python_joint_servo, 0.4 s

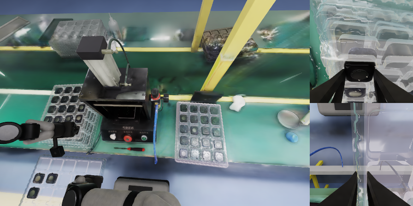R joints -60 14 -96 -103 -38 2 -68, 254 90 69, -1 -1 -100, 1 100 -1, 12. L joints -53 52 -67 -81 -72 -39 -32, 472 270 80, 26 3 -97, -11 99 0, 38. Camera 350 -176 671, 43 7 -90, 6 -100 -5
right.servo_j([-1.043, 0.248, -1.678, -1.806, -0.671, 0.038, -1.178])
right.gripper.move(0.012)
left.servo_j([-0.928, 0.900, -1.176, -1.421, -1.256, -0.675, -0.560])
left.gripper.move(0.038)

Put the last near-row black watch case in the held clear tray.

right.gripper.move(0.000)
left.servo_j([-0.979, 0.941, -1.186, -1.481, -1.190, -0.694, -0.603])
left.gripper.move(0.025)
